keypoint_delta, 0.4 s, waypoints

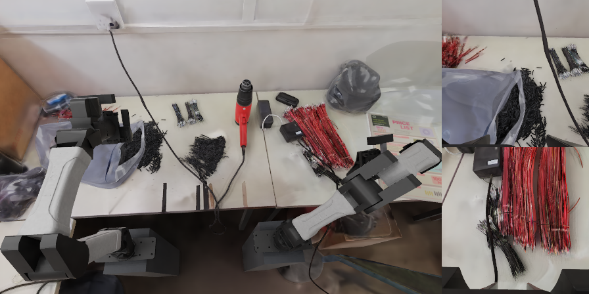R 493 788 337, -37 80 47, 92 25 31, 38. L -337 661 422, -4 70 71, 100 -1 7, 74. Camera 877, 1 87 50, 100 -1 0

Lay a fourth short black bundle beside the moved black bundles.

R521546516479500460472496497 L500500500
